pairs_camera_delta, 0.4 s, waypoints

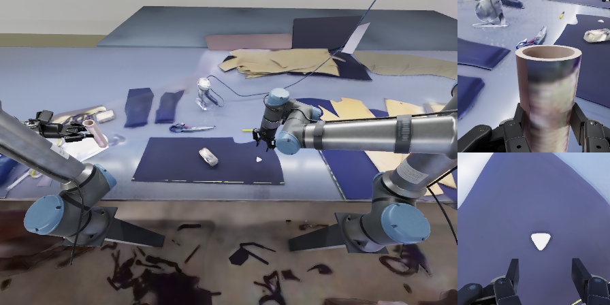R 180 -28 811, -1 58 82, 80 49 -34, 54. L -723 -105 812, 85 -1 53, 37 72 -59, 46. Camera 770, 1 -57 -82

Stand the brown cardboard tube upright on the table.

R: position x=+0 y=+1 z=+0 rotation rx=+0.3 ry=-0.2 rz=+0.1 grip=+1 | L: position x=+66 y=+24 z=+20 rotation rx=+6.9 ry=+10.1 rz=+1.4 grip=-40
